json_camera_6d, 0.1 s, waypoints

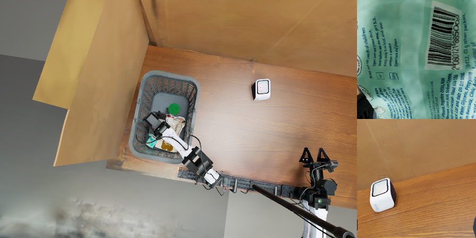R 704 162 1109, 1 -98 17, 94 7 33, 99. L -132 63 1261, -30 8 95, 94 18 28, 66. Camera 1315, 0 -14 -99
{"right": {"position": [0.704, 0.162, 1.109], "rotation": [0.338, -0.158, -0.928, 0.941, 0.070, 0.331], "gripper": 0.099}, "left": {"position": [-0.132, 0.063, 1.261], "rotation": [0.151, -0.980, 0.132, 0.943, 0.183, 0.277], "gripper": 0.066}}

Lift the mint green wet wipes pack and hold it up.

{"right": {"position": [0.690, 0.156, 1.094], "rotation": [0.422, -0.279, -0.863, 0.905, 0.069, 0.420], "gripper": 0.099}, "left": {"position": [-0.129, 0.047, 1.214], "rotation": [0.142, -0.981, 0.131, 0.947, 0.173, 0.271], "gripper": 0.060}}
